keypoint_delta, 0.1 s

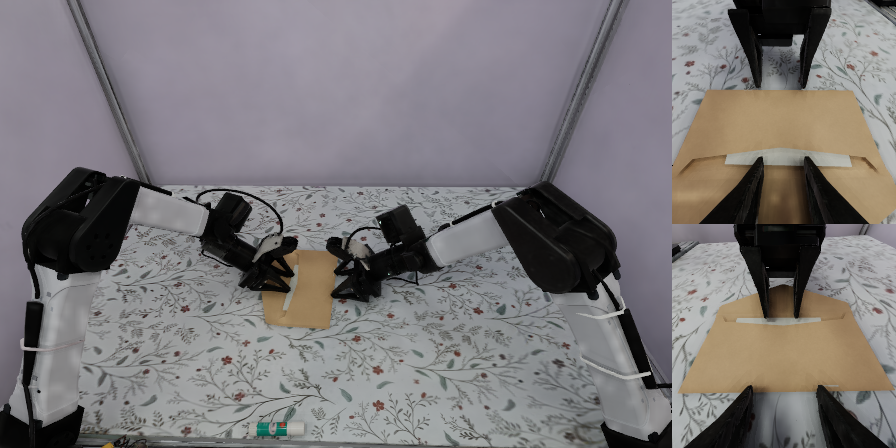R -4 630 548, -84 54 7, 10 1 100, 62. L -119 630 555, 78 62 -10, -10 -3 -99, 38. Camera 646, -1 65 76, 100 2 0

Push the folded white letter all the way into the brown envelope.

R500500500500500496500500504 L499492497500502503499502503
